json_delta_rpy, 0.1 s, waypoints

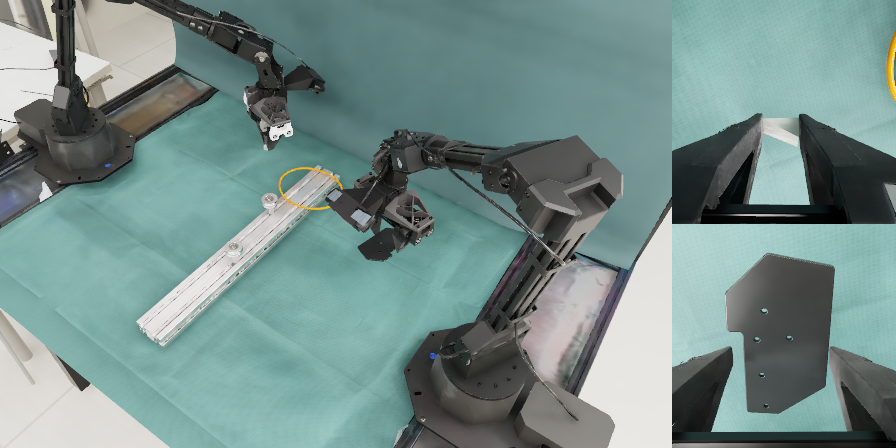R 134 -226 87, -1 0 -100, 23 97 0, 53. L 227 135 73, -4 1 -100, -45 -89 1, 18. Camera -460 -528 815, 56 39 -73, 58 -81 1

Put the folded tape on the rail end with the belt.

{"right": {"position": {"x": -52.4, "y": 32.1, "z": 1.8}, "rotation": {"roll": 0.7, "pitch": -0.1, "yaw": 0.4}, "grip": 0.77}, "left": {"position": {"x": 0.7, "y": -22.5, "z": 9.1}, "rotation": {"roll": -1.2, "pitch": -1.1, "yaw": 3.8}, "grip": 0.23}}
